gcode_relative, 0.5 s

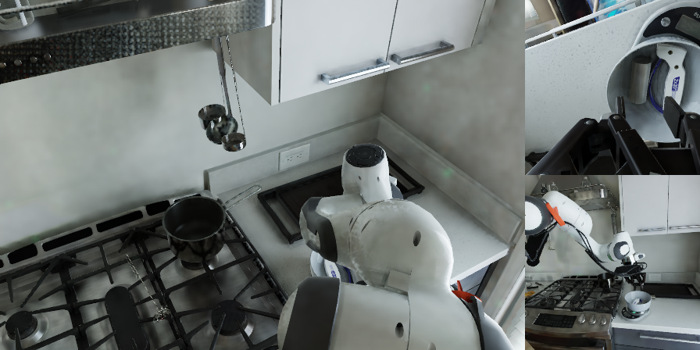R 643 -223 213, 19 -19 -96, -10 97 -21, 42. Camera -50 46 1035, 76 -3 -64, -4 -100 0

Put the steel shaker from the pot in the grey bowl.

M2
